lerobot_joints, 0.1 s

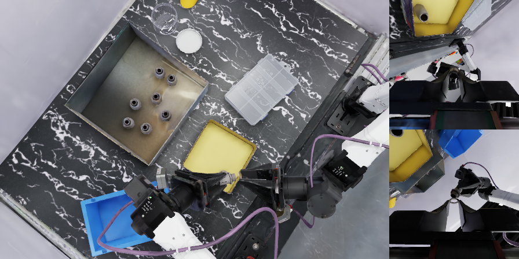R joints 87 91 52 11 47 -117, 165 99 213, 75 57 -33, -28 74 62, 27. L joints -6 96 78 -84 48 -33, 215 141 210, -23 -74 -64, 60 -62 51, 27. Camera 274 166 1027, 8 -11 -99, -80 -59 0
{"right_j1.pos": 87.2, "right_j2.pos": 91.1, "right_j3.pos": 51.5, "right_j4.pos": 11.0, "right_j5.pos": 46.7, "right_j6.pos": -117.2, "right_grip.pos": 30, "left_j1.pos": -6.4, "left_j2.pos": 95.7, "left_j3.pos": 77.7, "left_j4.pos": -84.2, "left_j5.pos": 48.5, "left_j6.pos": -33.3, "left_grip.pos": 29}

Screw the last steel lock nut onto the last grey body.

{"right_j1.pos": 87.5, "right_j2.pos": 93.0, "right_j3.pos": 53.5, "right_j4.pos": 9.8, "right_j5.pos": 47.7, "right_j6.pos": -116.2, "right_grip.pos": 0, "left_j1.pos": -6.4, "left_j2.pos": 95.7, "left_j3.pos": 77.7, "left_j4.pos": -84.2, "left_j5.pos": 48.5, "left_j6.pos": -33.3, "left_grip.pos": 0}
